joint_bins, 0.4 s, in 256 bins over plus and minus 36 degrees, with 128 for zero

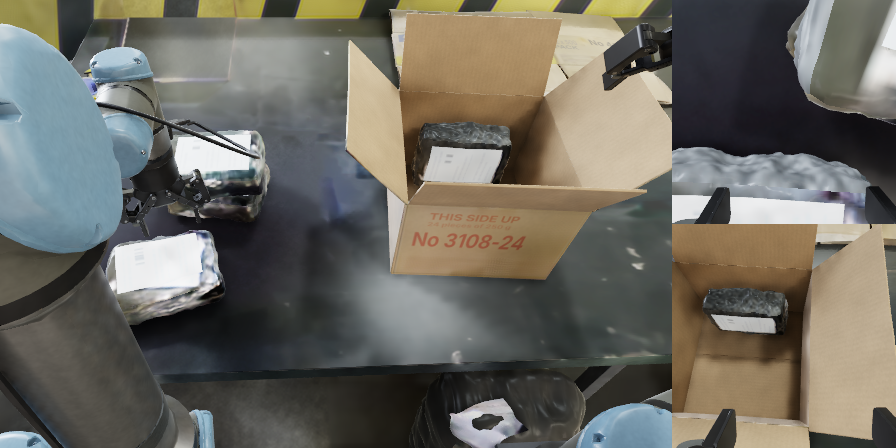R joints -73 -55 -111 -78 82 15, 378 -393 422, 48 -2 -88, -1 -100 2, 87. L joints -81 -98 -120 -58 90 -10, 455 264 74, -8 -3 -100, 32 -95 0, 87. Camera -117 18 761, 64 -5 -77, -5 -100 3

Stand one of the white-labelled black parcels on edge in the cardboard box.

128 128 128 128 128 128 254 135 128 127 136 130 142 255
